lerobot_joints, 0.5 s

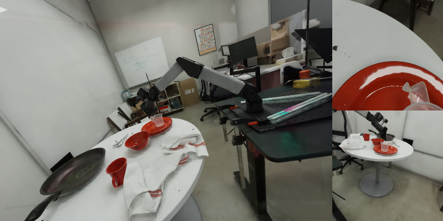R joints -15 142 117 -17 24 14, 586 -213 118, 56 -56 -61, -66 -75 8, 33. Camera 280 567 391, 22 -93 -30, -94 -12 -30
{"j1.pos": -14.5, "j2.pos": 142.4, "j3.pos": 116.7, "j4.pos": -16.5, "j5.pos": 23.8, "j6.pos": 14.0, "grip.pos": 45}

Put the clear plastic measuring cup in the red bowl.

{"j1.pos": -15.8, "j2.pos": 145.3, "j3.pos": 116.0, "j4.pos": -13.8, "j5.pos": 22.7, "j6.pos": 12.5, "grip.pos": 46}
